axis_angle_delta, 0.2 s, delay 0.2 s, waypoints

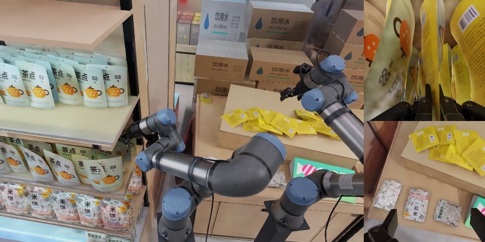R 372 -331 535, 50 1 -87, 1 -100 -1, 87. L 325 510 384, 30 72 -63, -93 38 -1, 7. Camera -501 368 1165, 76 -14 -64, -14 -99 5

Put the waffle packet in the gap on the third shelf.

left position: 0.1 0.5 -0.4; rotation: -0.04 0.95 -0.30 0.5; gripper: 0.8
